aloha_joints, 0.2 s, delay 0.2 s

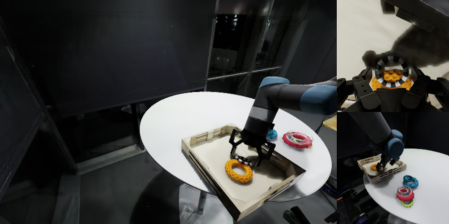R joints -191 -68 123 -131 -67 59, 460 144 26, -14 43 -89, -95 -30 1, 70. Camera 292 558 430, 76 -43 -49, -50 -87 -2
[-3.337, -1.188, 2.153, -2.289, -1.165, 1.026, 0.82]

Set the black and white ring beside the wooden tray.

[-3.335, -1.182, 2.157, -2.300, -1.164, 1.028, 0.74]
